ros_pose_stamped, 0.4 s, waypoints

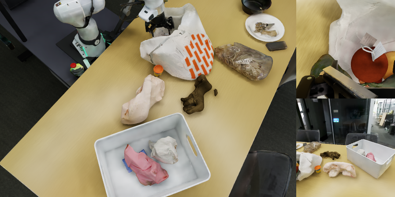R 343 237 86, 18 13 -98, 75 62 22, 88. Camera 859 -461 1012, -30 34 -89, 75 66 0
pose: {position: {x: 0.3434, y: 0.2375, z: 0.0859}, orientation: {x: 0.423, y: 0.900, z: 0.095, w: 0.053}}
gripper: {position: 0.0882}

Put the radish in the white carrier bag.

pose: {position: {x: 0.2630, y: 0.1839, z: 0.1589}, orientation: {x: 0.362, y: 0.928, z: 0.042, w: 0.078}}
